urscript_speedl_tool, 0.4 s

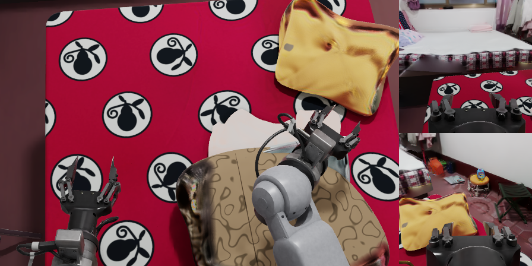R 295 1165 465, 53 51 68, 79 0 -61, 57. L -201 1139 362, 4 35 94, 100 0 -5, 67. Camera 1356, 0 94 35, 100 0 0

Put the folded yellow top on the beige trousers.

speedl(in_tool([0.018, -0.070, 0.093, 0.00, -0.01, 0.02]), a=5) # right
rq_move(88) # right
speedl(in_tool([0.014, -0.056, 0.005, 0.09, 0.04, -0.03]), a=5) # left
rq_move(61) # left
